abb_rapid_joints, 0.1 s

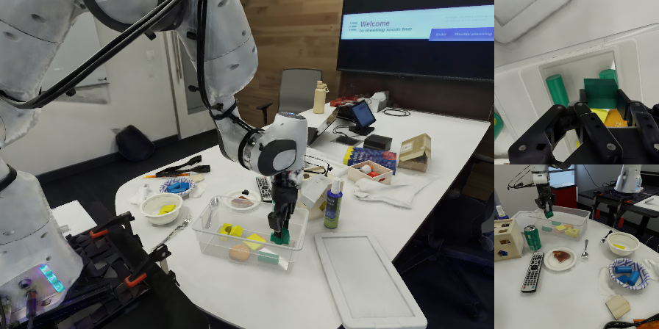R joints -42 43 17 -116 -27 153 -106, 526 -212 108, -3 2 -100, -98 -19 3, 40. Camera 13 -581 631, 64 63 -44, 69 -72 -2
MoveAbsJ [-41.5,42.5,17.1,-116.5,-26.6,152.9,-106.2], vmax, fine, tool0;
g_MoveTo 39.6;

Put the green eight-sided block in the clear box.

MoveAbsJ [-38.7,48.5,14.5,-111.8,-28.5,156.2,-104.8], vmax, fine, tool0;
g_MoveTo 0.4;
